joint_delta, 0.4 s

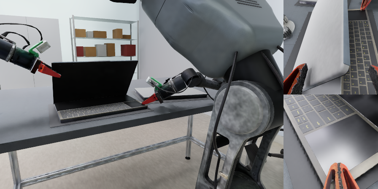R joints -32 150 -46 -113 -56 43, 178 48 27, 45 74 -50, 85 -52 -1, 0. L joints -10 89 -74 116 -56 -63, 268 390 167, 10 -86 -49, -99 -5 -11, 64. Camera -509 451 254, 85 -48 -23, -49 -87 0

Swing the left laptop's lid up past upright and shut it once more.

R502497508501502496500 L568483512492524564502
